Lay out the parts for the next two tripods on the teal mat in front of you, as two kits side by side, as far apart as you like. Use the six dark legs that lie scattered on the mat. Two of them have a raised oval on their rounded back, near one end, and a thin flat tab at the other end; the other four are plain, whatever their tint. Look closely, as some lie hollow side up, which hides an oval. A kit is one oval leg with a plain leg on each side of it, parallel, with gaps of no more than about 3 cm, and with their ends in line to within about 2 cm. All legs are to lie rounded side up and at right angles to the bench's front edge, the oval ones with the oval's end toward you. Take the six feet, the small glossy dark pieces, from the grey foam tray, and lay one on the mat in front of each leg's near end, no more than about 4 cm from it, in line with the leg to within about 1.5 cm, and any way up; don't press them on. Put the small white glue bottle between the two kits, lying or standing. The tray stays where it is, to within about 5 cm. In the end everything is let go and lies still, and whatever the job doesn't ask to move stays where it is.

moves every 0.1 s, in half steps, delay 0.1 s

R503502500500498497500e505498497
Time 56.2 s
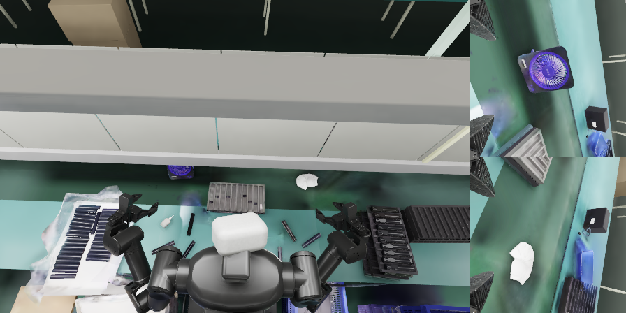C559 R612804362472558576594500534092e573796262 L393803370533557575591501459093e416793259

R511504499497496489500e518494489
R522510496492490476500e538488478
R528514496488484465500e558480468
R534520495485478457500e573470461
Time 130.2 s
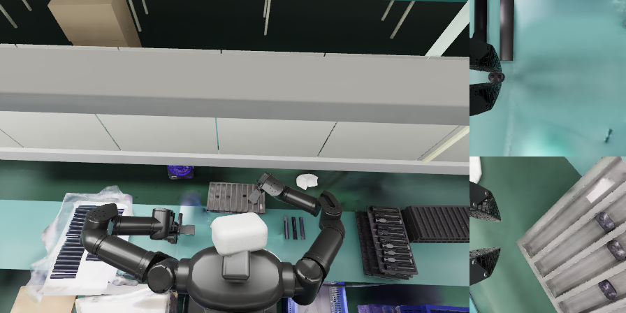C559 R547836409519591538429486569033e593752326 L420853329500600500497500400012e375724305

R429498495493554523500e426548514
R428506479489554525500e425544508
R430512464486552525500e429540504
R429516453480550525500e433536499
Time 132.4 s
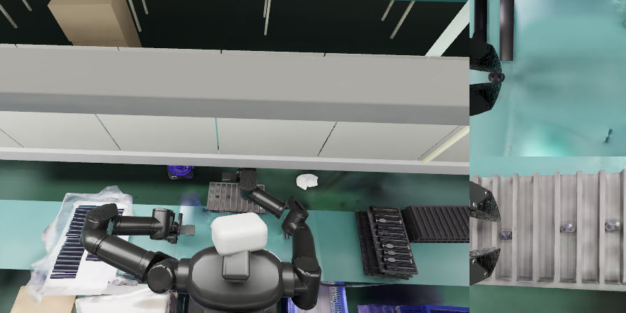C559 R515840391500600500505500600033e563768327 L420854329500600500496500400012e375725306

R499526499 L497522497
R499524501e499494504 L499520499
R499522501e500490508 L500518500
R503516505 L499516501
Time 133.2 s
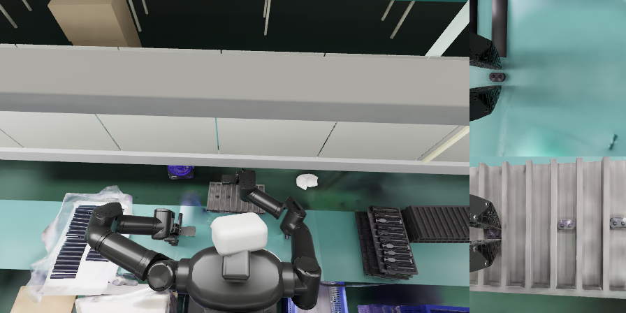C559 R514848391500600500505500600011e561768327 L420860328500600500497500400024e376727308

R500490500500498500489 L499490501
R500478500500498500489 L497478500
R501468501e515476516 L499470501501500501507
R502468504e515472519 L499470501501500501507
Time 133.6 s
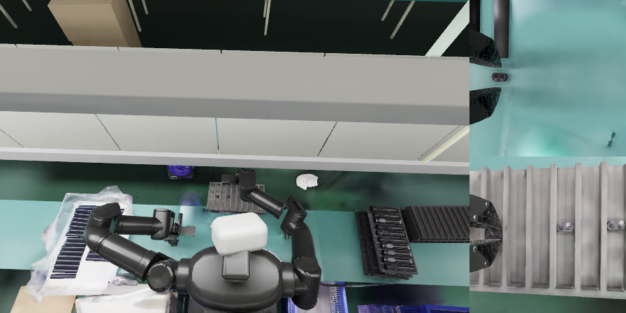C559 R514845390499600499505501600011e562767328 L420856328500600500497500400027e376726307

R505468507 L499472501500500500505
R502480504 L499484501
R501492501 L499494501
hold
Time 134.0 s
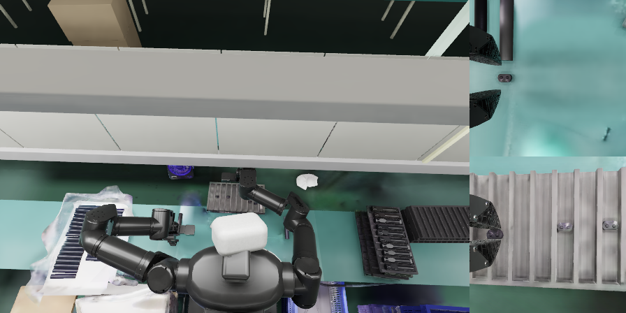C559 R514841391499600500505500600011e565764330 L420853328500600500496500400032e374724305

hold
R510498504503500497490e506496503
R533498514507496493490e524490503
R564498525513490488490e550480504
R596498527517486483490e575468503
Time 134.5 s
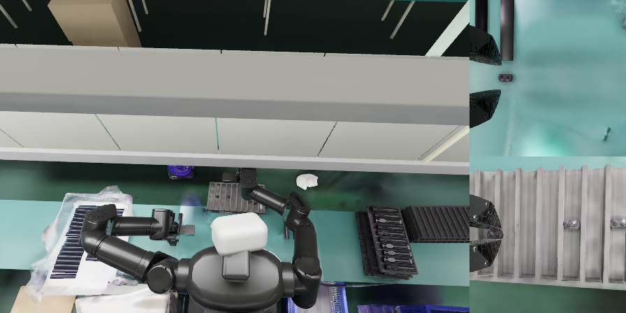C559 R520841393504600505502495600011e570761330 L420853328500600500497500400032e374724304

R622500520517482481490e593458498
R645504506514480478490e608446490
R665512481510482480490e618438476
R674518449503486481490e624432461
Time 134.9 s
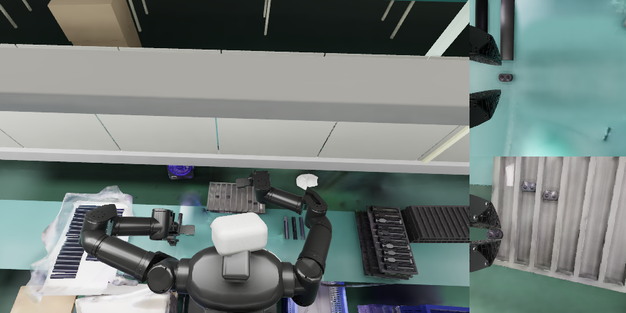C559 R548842395515597517488485598011e590752327 L420853328500600500497500400032e374724304

R678524412498490485490e623430444
R665530379494494492490e618430425
R644532345489502501490e608434409
R611530322485510508490e592442400
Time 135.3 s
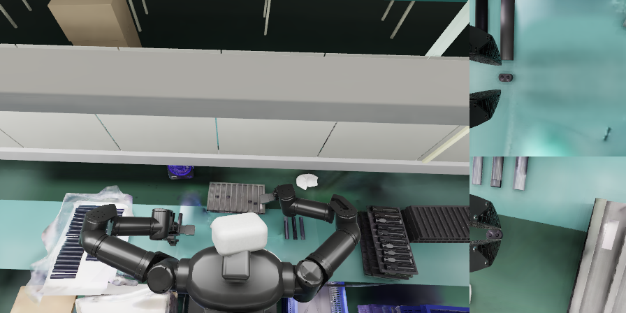C559 R581848372520597514484489598011e613739314 L420853328500600500497500400032e374724304

R571524316484514515490e578454395
R531520321485516519490e561466396
R500512341488518522490e546476404
R479506368491516522490e532484416
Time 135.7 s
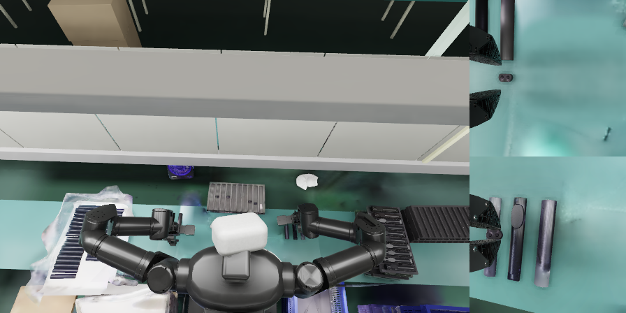C559 R590853336508600503496498600011e626731295 L420853328500600500497500400032e374724304

R474502407495514517490e519492437
R478500443496508510490e509496463
R489498477e505498486
R497498497
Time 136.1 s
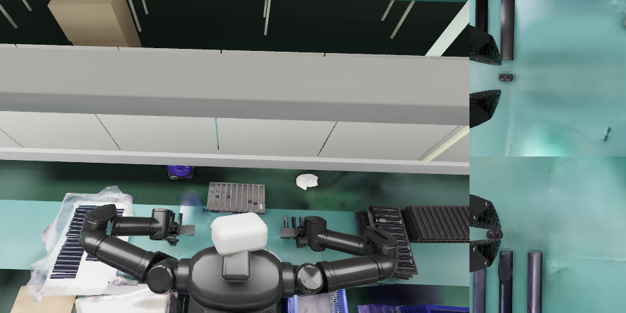C559 R586853323500600500503500600011e630730285 L420853328500600500497500400032e374724304

hold
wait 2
L496500510501500501500e503500505
L488498537503504508500e511500521
L482496580506508514500e524500543
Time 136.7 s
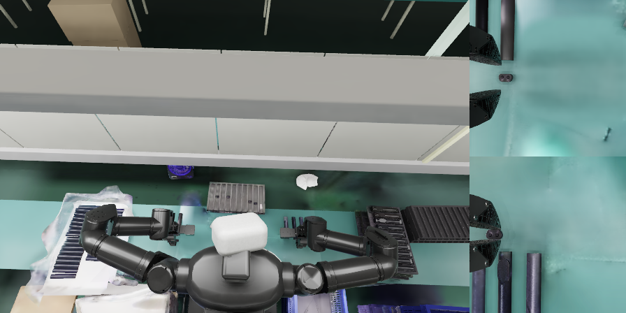C559 R586853324500600500503500600011e630730285 L419853329499600500496500400032e375724306

L490490620511512515500e536502562
L507484646512512516500e549508574
L539478661514512515500e563518583
L579474664515510511500e577528585
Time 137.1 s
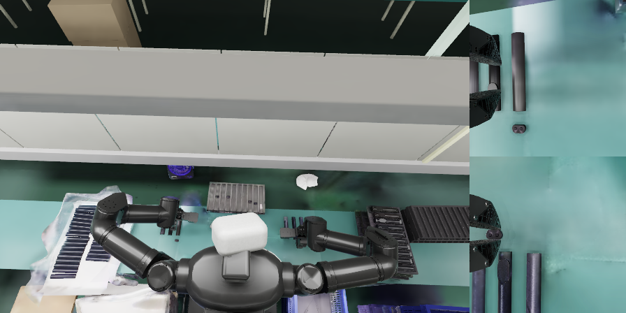C559 R586853324500600500503500600011e630730285 L419850357487599508488506401032e385726319

L615472654514506502500e584536580
L645472632511502494500e590544570
L662474604505498488500e592550559
L667478574501496484500e590554546
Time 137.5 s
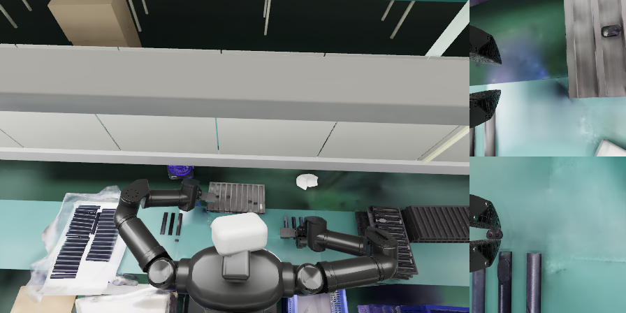C559 R586853324500600500503500600011e630730285 L444844383488598514487513402032e401733333

L657480549498492482500e581552532
L635486527495490479500e569544522
L604490513493492483500e550534513
L562494502495494490500e532522507
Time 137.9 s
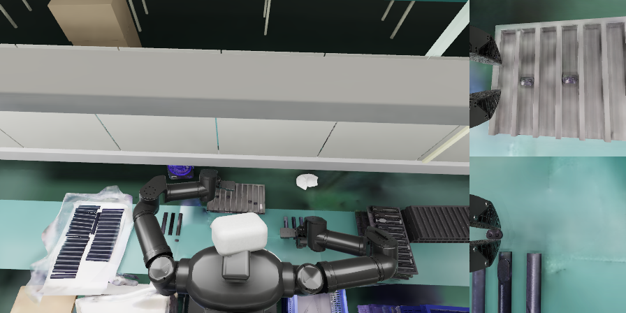C559 R586853324500600500503500600011e630730285 L470840390499599511494511401032e414741339

L530498500e514510502
L508502500
L503502500
hold
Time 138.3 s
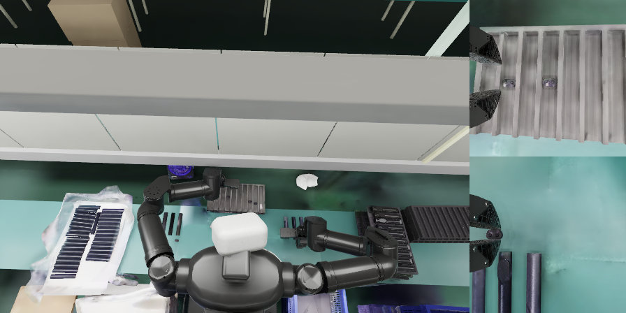C559 R586853324500600500503500600011e630730285 L474840390500599510495510401032e417743339

hold
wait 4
R499510499 L501512499
R497518500 L503522497
R497520500 L504528493
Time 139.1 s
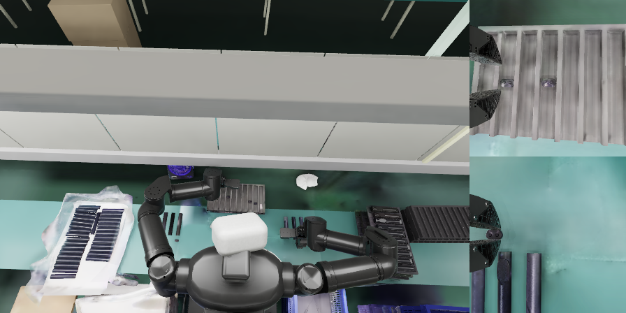C559 R586855323500600500503500600011e629730286 L474842390500599510496510401032e418745339

R497518503 L505526494
R496516502 L504522496
R496516502 L503520497
R497510500 L501512499
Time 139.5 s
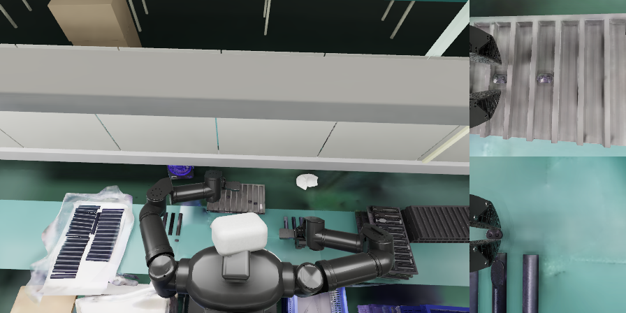C559 R586858324500600500503500600011e628731289 L474847389500599510496510401032e419747339

R500508500500500500515 L501508499500500500468
R499508501501500501515 L501508501500500500468
R499506501500500500513 L501506499500502500477
R499502501500500500506 L503504500500502500490
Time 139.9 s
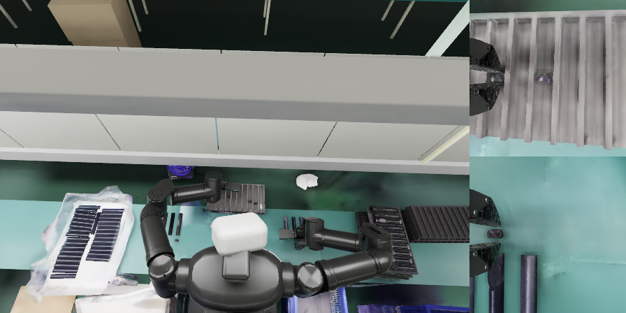C559 R586860323500600500503500600023e628731289 L475848389500599510496510401012e419748339

R497488503 L501492501500502500489
R499476501 L501480499500502500489
R497470500500500500507 L501470499
R497470500500500500507 L499468501
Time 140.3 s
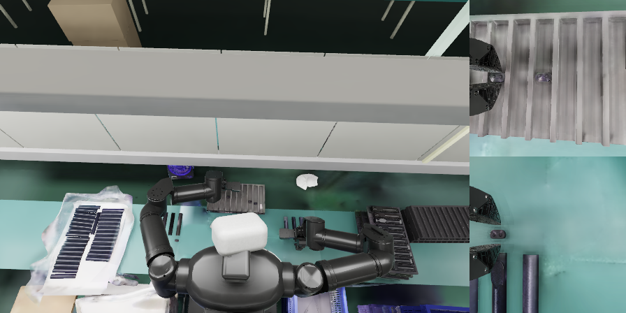C559 R586856323500600499503501600026e629731287 L475845388500600510495510401012e419747339

R497470503501500501505 L497468503
R497482503 L499480501
R497494503 L499492501
hold
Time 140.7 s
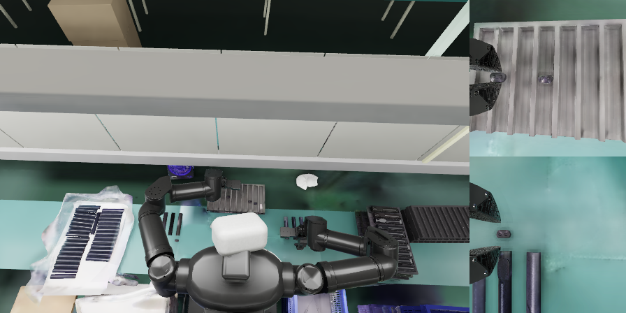C559 R586852324500600500504500600030e630730284 L475841389500599510495510401012e418744339

hold
L486500501e490498496
L452502503503500505490e473492492
L405508504506502511490e448482483
L364512496505504515490e425472473
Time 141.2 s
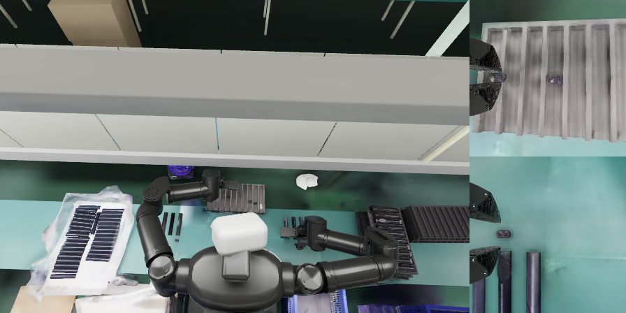C559 R586852324500600500504500600030e630730285 L466842389497599512494512401012e412742337

L332514481505504518490e407466460
L315516458502504518490e398464443
L310522427497502516490e392462425
L320524398492500512490e393464410
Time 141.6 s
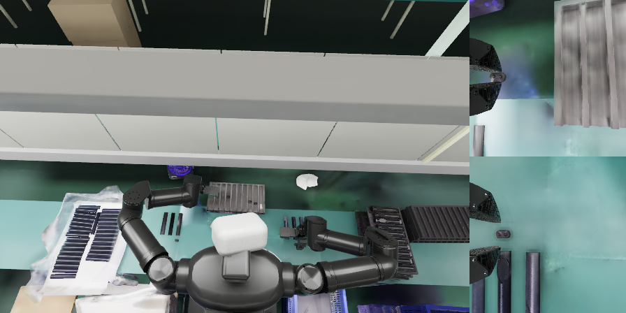C559 R586852324500600500504500600030e630730285 L431845382486598514490513401012e394736326

L347526371489498503490e401470395
L383526349487496496490e410476385
L420526340487494491490e427484381
L462524345486494485490e443492384
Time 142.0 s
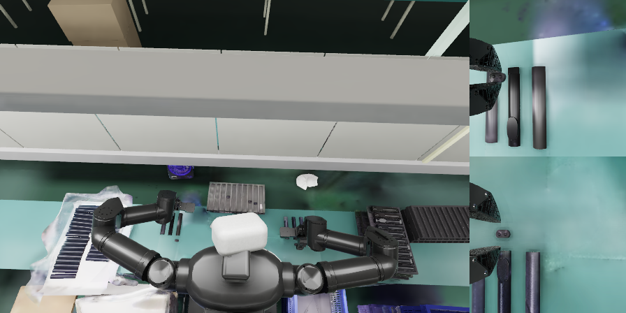C559 R585852324500600500503500600030e630730285 L406850355487599507491505401012e376731306

L494520360489492482490e459498393
L515514384492492482490e472504408
L525508415495496485490e482504430
L521504449498498490490e491504457
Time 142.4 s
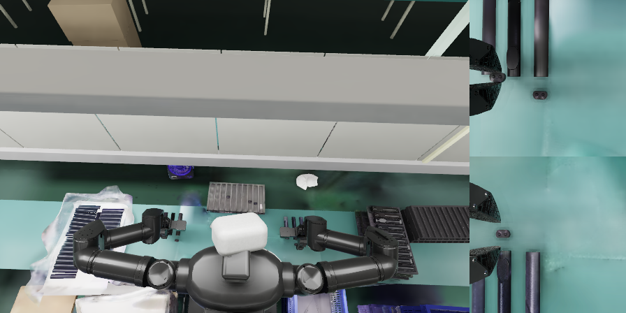C559 R585852324500600500503500600030e630730285 L407853332498600500496500400012e369731288

L512502478e496500483
L504500496
hold
hold
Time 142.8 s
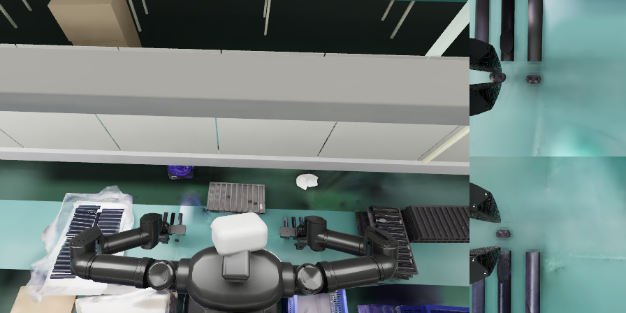C559 R585852324500600500503500600030e629730285 L408853329499600500497500400012e368731285

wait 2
R502500510501498499500e496500510
R507498541504498493500e489500536
R509494583506498487500e478502569
R494488624509496487500e464504597
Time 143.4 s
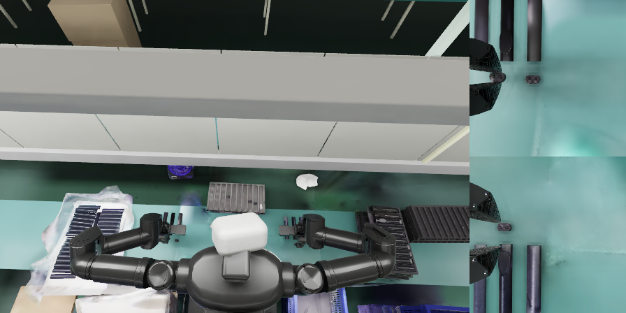C559 R586852331504600502502498600030e626730293 L409853329500600500497500400012e368731284

R467480651512496487500e445508615
R431470664514498491500e426512624
R384464657513500498500e409516623
R352460639510502504500e396520613
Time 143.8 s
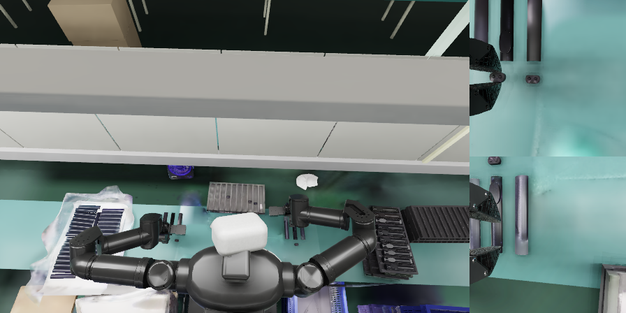C559 R574846362511599509501490600030e613732315 L409853329500600500497500400012e368731284

R326460610508502509500e388522598
R320462575502502513500e390520578
R335466543499502513500e403518558
R369472520498502511500e423514538
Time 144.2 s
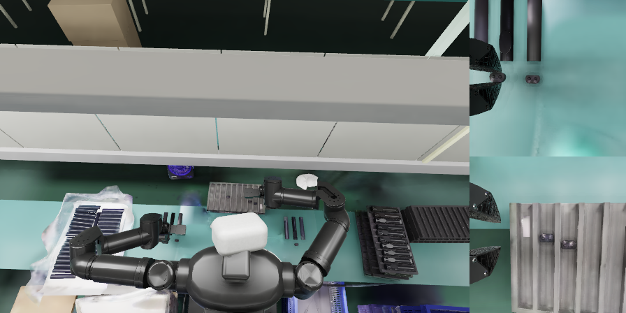C559 R539839378504599511503488599030e594735332 L409853329500600500497500400012e368731284

R420482509498502509500e454508521
R471494506e483504507
R497500503
hold
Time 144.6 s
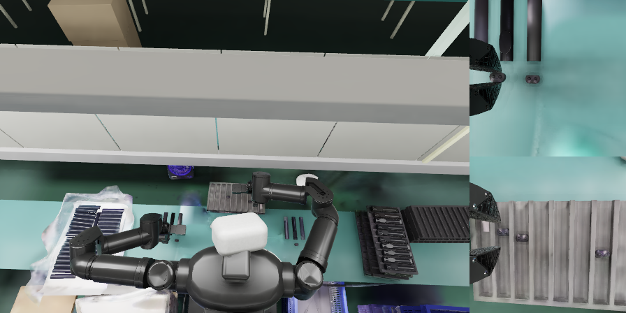C559 R529837379501599510504490599030e586737336 L409853329500600500497500400012e368731285

hold
hold
R503512503 L500508500
R504524501 L500514500
R507532498 L497518500
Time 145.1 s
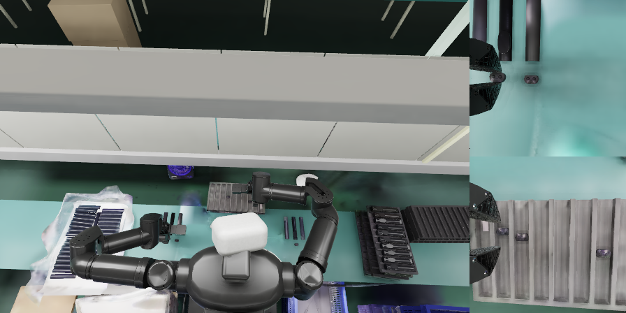C559 R529838379500599511505489599030e586738335 L409854329500600500497500400012e368731286

R507534498 L497518500
R506532500 L496518499
R506532500 L496518499
R504530498 L497516500
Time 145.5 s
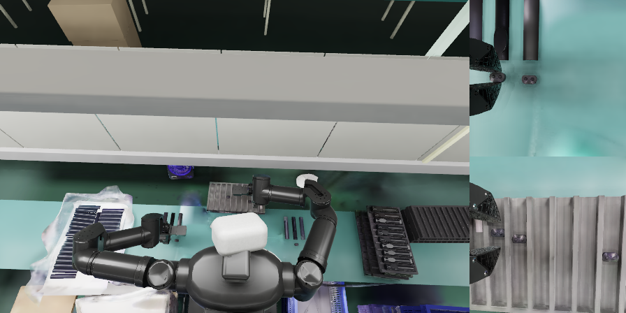C559 R529844379500599511505489599030e585741335 L409858329500600500497500400012e369731289

R504522498500502500469 L497514500500500500515
R503514500500502500469 L497512503500500500515
R501506501500500500477 L496506502499500501513
R501504501500500500489 L499502504500500500506
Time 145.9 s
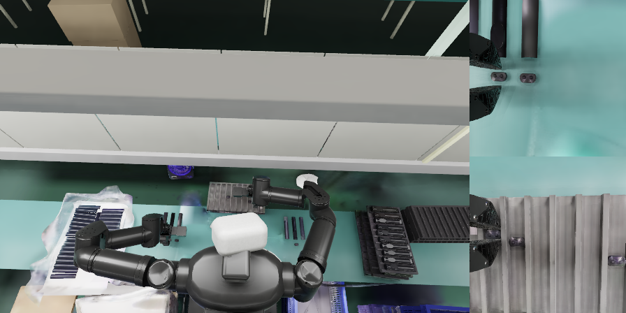C559 R530847379500599510505490599011e585742335 L409860329500600500497500400024e369731290

R501490501500500500489 L497490503
R501478501501500499489 L497478503
R501474501 L499478501501500501507
R499478504e503476505 L499488501501500501507
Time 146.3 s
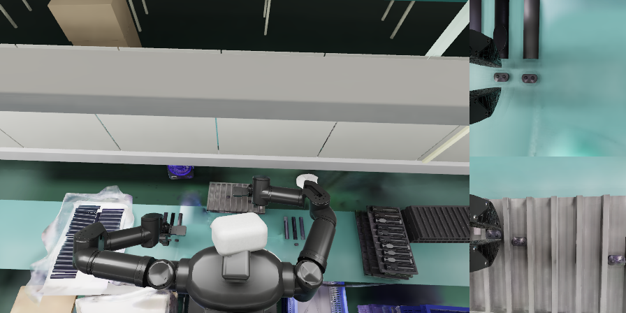C559 R530845379501599510505489599011e585741335 L409857329500600500497500400027e369731288

R501484501e503476505 L499492501500500500505
R503484505 L497492503
R501486501 L500494503
R503488500 L500494503
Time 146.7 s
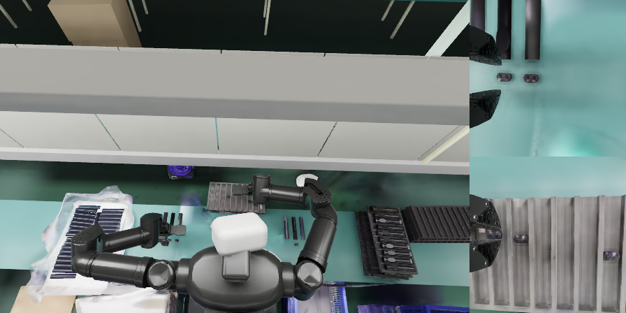C559 R530841379501599511505489599011e585738336 L409855329501600499497500400032e369731286

R503490500 L499494501
R501490501 L497494503
R500488500 L497496503
R500488500 L497496503
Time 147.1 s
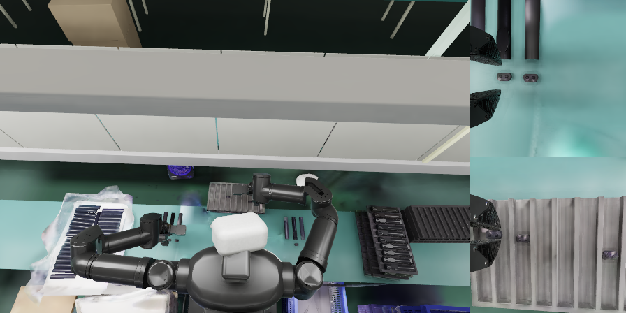C559 R530840379501599511505489599011e585737336 L409855329501600499497499400032e368731285

R501488501 L497494503
R501488501 L497494503
R501488501 L497494503
R500490500 L497494503
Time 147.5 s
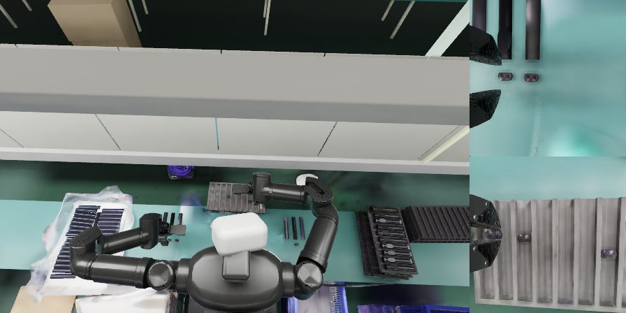C559 R530838379501599511505489599011e586735336 L409854328501600499497499400032e368731284

R501490501e503480503 L499494504
R501488501e502478504 L497494506
R503490505 L497496506
R501498501 L499498504
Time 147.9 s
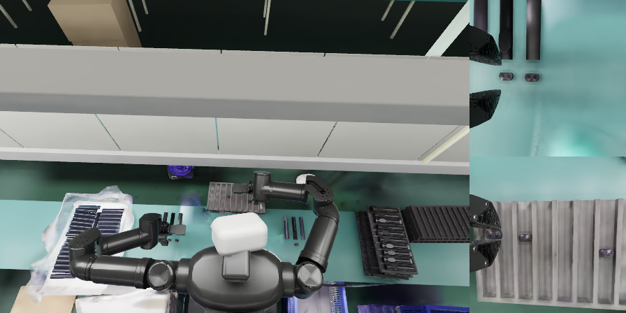C559 R530836379501599511505489599011e586733336 L409853329501600499497499400032e368731283

L499498504
L499498504
L497500503
hold
hold
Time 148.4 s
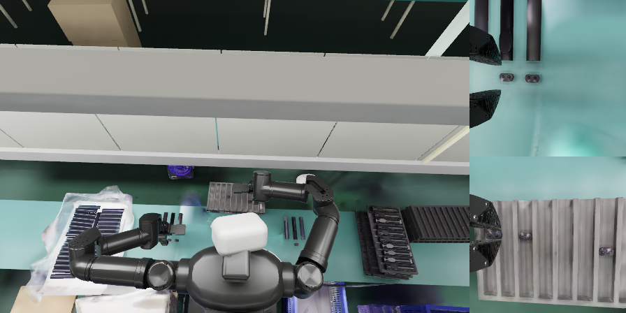C559 R530836379501599511505489599011e588733335 L409853329501600500497500400032e368731283

R520506496e514496494
R570520485503496494490e543490482
R634536461502496486490e577484462
R673550421499496483490e602480441
R677556374494496489490e614478417
